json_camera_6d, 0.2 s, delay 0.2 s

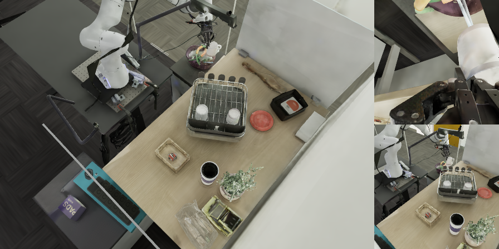R 137 -517 1870, 9 90 43, 97 -18 16, 7. Camera 1687, 1 -45 -90
{"arm": {"position": [0.137, -0.517, 1.870], "rotation": [-0.223, -0.407, 0.886, 0.971, -0.176, 0.164], "gripper": 0.007}}

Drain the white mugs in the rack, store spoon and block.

{"arm": {"position": [0.099, -0.584, 1.830], "rotation": [-0.431, -0.472, 0.769, 0.902, -0.203, 0.381], "gripper": 0.000}}
